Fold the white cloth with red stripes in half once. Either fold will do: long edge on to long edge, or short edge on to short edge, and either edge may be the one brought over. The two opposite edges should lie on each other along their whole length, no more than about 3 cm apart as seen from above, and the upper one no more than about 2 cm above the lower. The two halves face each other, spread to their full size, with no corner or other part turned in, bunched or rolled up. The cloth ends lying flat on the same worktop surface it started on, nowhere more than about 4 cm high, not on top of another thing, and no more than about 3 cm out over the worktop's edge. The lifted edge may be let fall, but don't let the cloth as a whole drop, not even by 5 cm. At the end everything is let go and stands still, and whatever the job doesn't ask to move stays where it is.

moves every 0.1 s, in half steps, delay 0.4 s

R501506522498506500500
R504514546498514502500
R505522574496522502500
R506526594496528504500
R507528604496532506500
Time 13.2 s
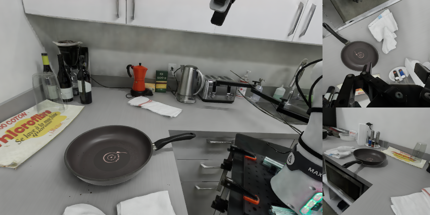C524 R517491319475597498469490406088e653442313

R506520582498526506500
R506520580498526506500
R506522584498526506500
R506524596498530506500
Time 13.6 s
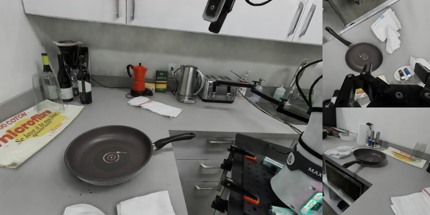C524 R518494329475597497459487410088e653442312

R506520580498524504500
R508522580498526504500
R506524584498528504500
R504530596498530504500
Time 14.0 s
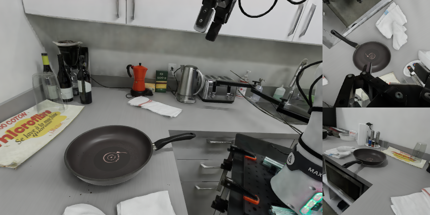C524 R519498340473596498449484415088e652442310

R504524580498524504500
R502528582498526502500
R502528586498526502500
R502532596498530502500
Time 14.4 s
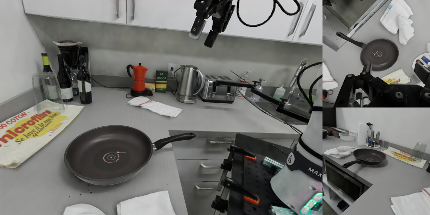C524 R520501351471596499440481422088e651442308

R502528580498524502500
R502530582498526502500
R502532586498526502500
R505534598496530502500
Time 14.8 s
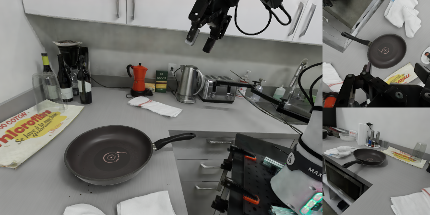C524 R521505362470595501432479430088e648440306

R504528580498524500500
R504532584498526500500
R502534586498528500500
R505536598496530502500
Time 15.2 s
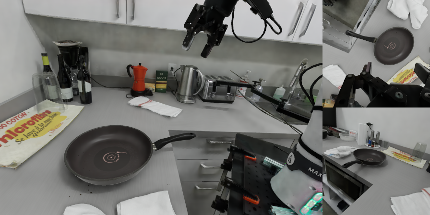C524 R522509373469595502424476439088e643438307

R504530582498524500500
R504532584496524500500
R502532588496526500500
R501534598496530502500
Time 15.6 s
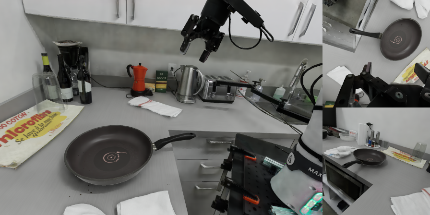C524 R523514383468595504418474449088e638434308

R500528582496524500500
R498532584496526500500
R498532588496528502500
R499538598494530502500
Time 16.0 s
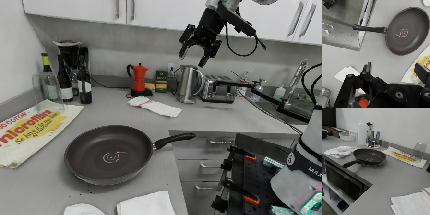C524 R524519394468594506413473459088e632431312

R498530582494524502500
R496534584494526502500
R496536588494528502500
R496542596494532504500
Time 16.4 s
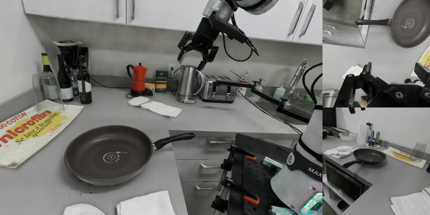C524 R525524404468594508409472470088e625428317

R498534580496526502500
R498538584496526502460
R496540586494528502460
R498546596494530504460
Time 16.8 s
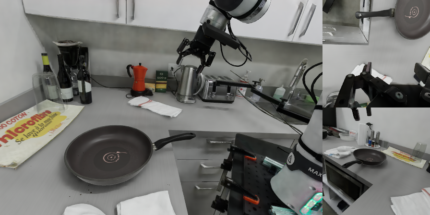C524 R526530415468594509406470482088e618426324

R498538582496524502471
R500544584496526502482
R498546586496526502492
R498550594494530504500
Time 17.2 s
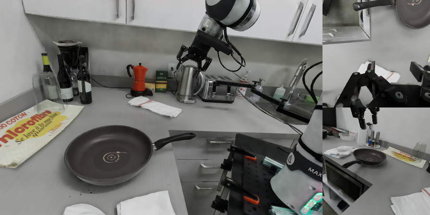C524 R527535425468594511405468494064e610425331

R500542580496524502500
R500546584496526502500
R500550588496526502500
R500556594496530502500
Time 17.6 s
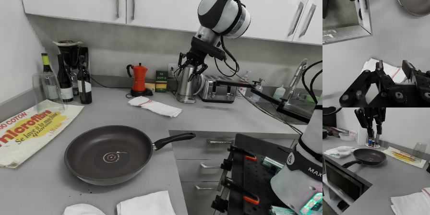C524 R528542434468594512406467506046e603426339

R502546580498524502500
R502552582498524500500
R500556584498526502500
R500562590496528502500
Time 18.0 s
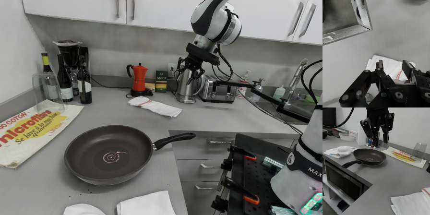C524 R528548444468594513408466518046e595428346

R500552578498524502500
R500558578498524502500
R500562580498526502500
R500568584496530504500
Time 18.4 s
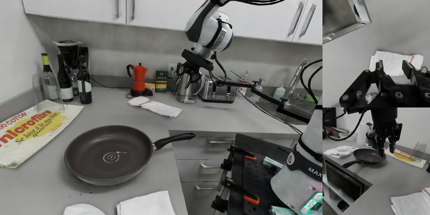C524 R529556453469594515411466530046e587431354

R497556572498524504500
R495562572498520502500
R493566572500516502500
R494574576500516504500
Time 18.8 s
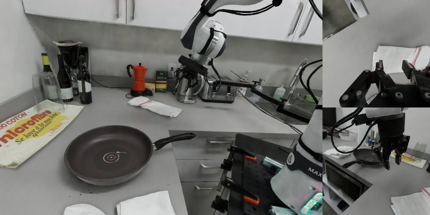C524 R530564461471594516415467540046e581436362

R493562564500514504500
R495568564500508502500
R495572564
R495576566
